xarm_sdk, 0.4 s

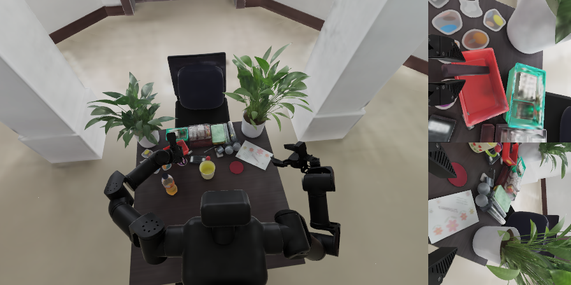R 478 -332 217, 63 52 -58, 63 -77 0, 108. L 556 262 79, 37 26 -89, 26 -95 -16, 32. Camera -106 32 1323, 51 -2 -86, -4 -100 0
right.set_servo_cartesian([478.4, -332.0, 216.7, -180.0, -54.6, 39.2])
right.set_gripper_position(850)
left.set_servo_cartesian([556.0, 262.1, 78.5, -169.6, -24.8, 10.8])
left.set_gripper_position(250)

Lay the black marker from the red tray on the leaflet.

right.set_servo_cartesian([478.4, -331.9, 216.7, -180.0, -54.6, 39.2])
left.set_servo_cartesian([556.1, 263.2, 80.1, -169.5, -24.9, 10.8])
left.set_gripper_position(60)
